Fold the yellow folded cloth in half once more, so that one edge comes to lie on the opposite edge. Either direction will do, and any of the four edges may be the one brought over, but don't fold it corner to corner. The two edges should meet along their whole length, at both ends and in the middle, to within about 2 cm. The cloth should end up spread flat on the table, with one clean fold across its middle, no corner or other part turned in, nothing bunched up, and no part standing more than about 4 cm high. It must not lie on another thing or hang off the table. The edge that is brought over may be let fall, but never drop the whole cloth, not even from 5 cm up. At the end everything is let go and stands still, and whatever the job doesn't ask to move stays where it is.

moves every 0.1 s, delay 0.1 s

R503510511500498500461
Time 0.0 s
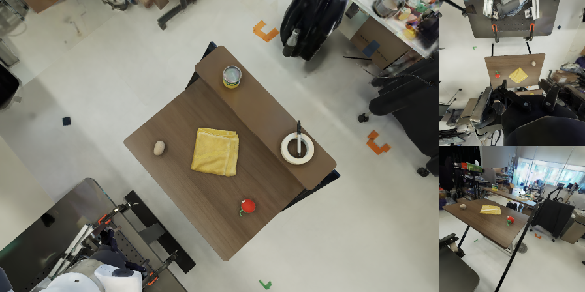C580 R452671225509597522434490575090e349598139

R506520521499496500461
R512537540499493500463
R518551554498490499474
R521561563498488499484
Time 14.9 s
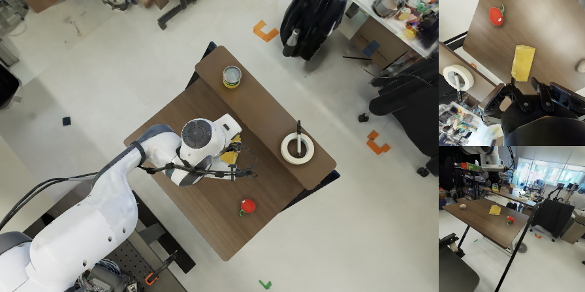C580 R504749292520598508402519511050e416636210

R501502501
R502501501
R502501502
R502501502
R502501502
R502501502
R502501502
R502501502
R502501502
R502501502
R502501502
R502502501
R501502501
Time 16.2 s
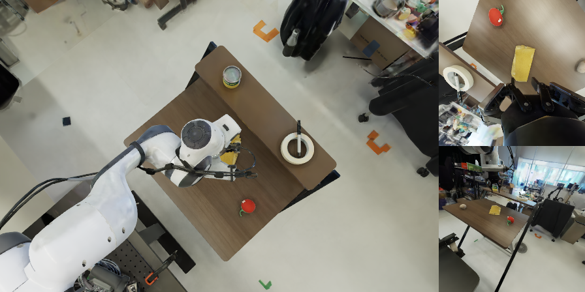C580 R504749292520598508402519511050e416636210

R501502500
hold
hold
hold
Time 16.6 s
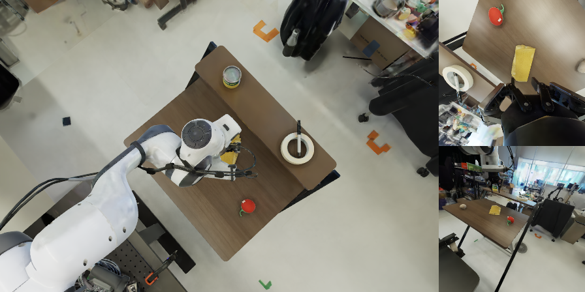C580 R504749292520598508402519511050e416636210

hold
hold
hold
hold
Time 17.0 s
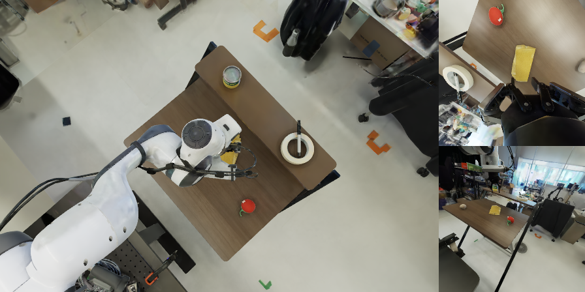C580 R504749292520598508402519511050e416636210

hold
hold
hold
hold
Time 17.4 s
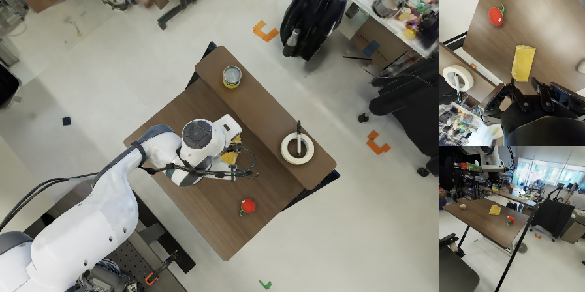C580 R504749292520598508402519511050e416636210

hold
hold
hold
hold
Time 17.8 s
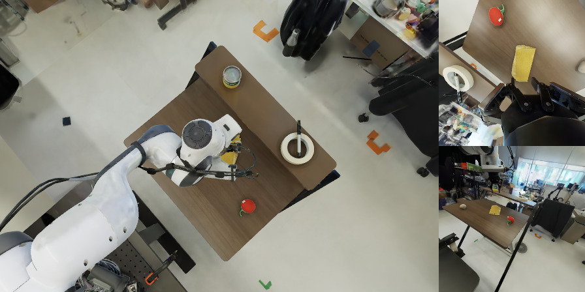C580 R504749292520598508402519511050e416636210

done
